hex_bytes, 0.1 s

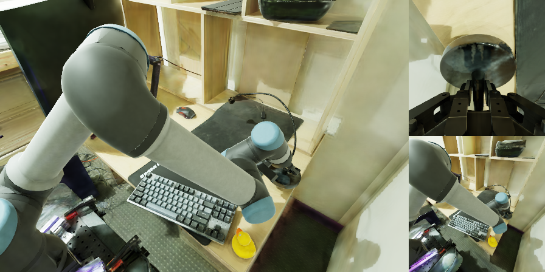R 299 593 510, 48 82 32, -55 0 83, 19. Camera 668, 0 65 76, 100 0 0

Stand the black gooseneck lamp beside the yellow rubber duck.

82180082E800800800FFA
